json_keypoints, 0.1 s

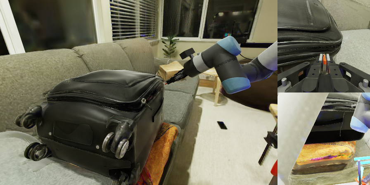R 766 -339 334, 77 -18 -61, -19 -98 4, 6. Camera 590 325 570, 43 -80 -40, -89 -46 -3
{"arm": {"points": [673.7, -317.0, 407.2, 768.6, -325.7, 333.1, 763.5, -351.7, 334.3]}}

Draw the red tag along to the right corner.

{"arm": {"points": [673.9, -323.0, 402.8, 767.9, -334.7, 328.5, 763.9, -354.4, 329.3]}}
